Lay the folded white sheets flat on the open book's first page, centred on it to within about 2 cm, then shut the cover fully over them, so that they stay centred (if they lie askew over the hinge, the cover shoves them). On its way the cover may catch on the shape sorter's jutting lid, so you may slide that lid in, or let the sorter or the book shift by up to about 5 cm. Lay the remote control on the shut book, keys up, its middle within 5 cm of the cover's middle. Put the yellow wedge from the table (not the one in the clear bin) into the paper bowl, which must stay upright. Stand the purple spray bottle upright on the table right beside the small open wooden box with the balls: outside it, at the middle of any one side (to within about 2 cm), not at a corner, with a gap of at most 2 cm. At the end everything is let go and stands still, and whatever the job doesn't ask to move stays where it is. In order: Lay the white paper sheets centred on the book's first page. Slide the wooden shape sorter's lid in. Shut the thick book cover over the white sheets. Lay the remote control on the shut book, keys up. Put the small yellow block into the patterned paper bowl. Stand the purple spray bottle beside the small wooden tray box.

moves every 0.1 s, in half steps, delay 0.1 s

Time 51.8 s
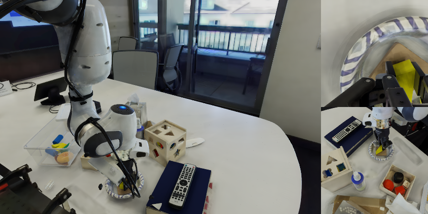C526 R461655393491599507421488560024e442489354

hold
hold
hold
hold
R502500501500502500520
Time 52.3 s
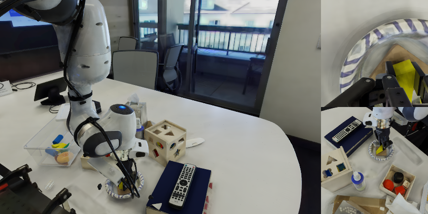C526 R461655393490599507421488560024e441489354

R502500501500502500520
R502500501500502500520
R502500501500502500512
R500464500
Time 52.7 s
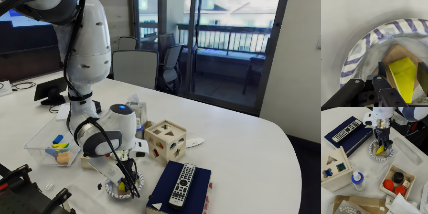C526 R461655393491599507421488560044e441488354

R499430502
R501382509499496502500
R496344516499490502500
R498344542499468502508
